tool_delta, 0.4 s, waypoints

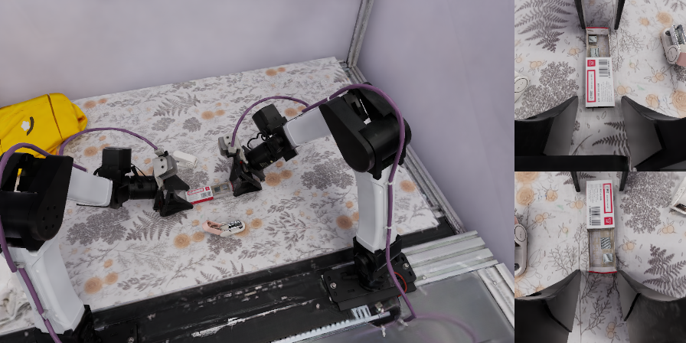R -61 771 511, -81 54 -24, -27 2 96, 48. L -182 772 479, 90 36 25, 28 -1 -96, 56. Camera 795, 0 81 58, 100 0 0

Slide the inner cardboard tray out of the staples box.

R535503496500482498493 L535505457500500500501
